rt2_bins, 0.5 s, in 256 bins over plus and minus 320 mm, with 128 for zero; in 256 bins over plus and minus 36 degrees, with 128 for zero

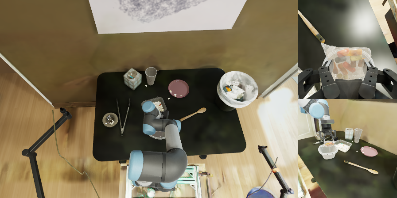R 363 5 172, -10 -41 -91, -97 25 0, 57. Camera -86 140 1496, 45 -2 -89, 0 -100 2

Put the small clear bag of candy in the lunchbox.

0 128 127 107 128 128 129 206
